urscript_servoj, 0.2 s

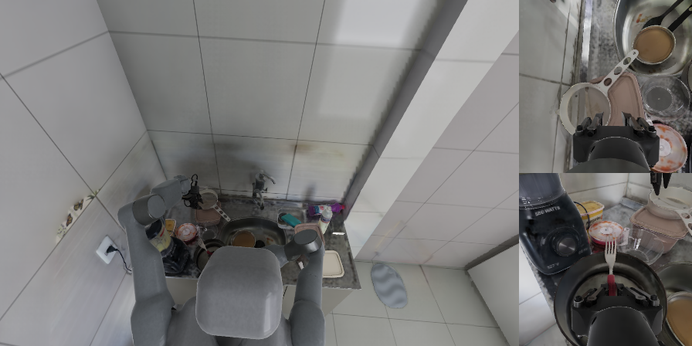R joints 16 76 -86 105 100 -7 44, 413 213 187, 46 57 -68, 79 -62 1, 15. L joints -59 -69 141 -65 -74 -6 40, 655 302 298, 27 -18 -94, -96 -7 -26, 38. Camera -97 -69 1400, 69 3 -72, 7 -100 3
servoj([0.2742, 1.3320, -1.5022, 1.8388, 1.7393, -0.1185, 0.7746]) # right
rq_move(213) # right
servoj([-1.0353, -1.2019, 2.4537, -1.1300, -1.2874, -0.0988, 0.7011]) # left
rq_move(147) # left

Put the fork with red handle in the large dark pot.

servoj([0.2645, 1.3251, -1.4997, 1.8388, 1.7333, -0.1199, 0.7687]) # right
rq_move(151) # right
servoj([-1.0008, -1.2061, 2.4450, -1.1000, -1.2891, -0.1005, 0.6986]) # left
rq_move(148) # left
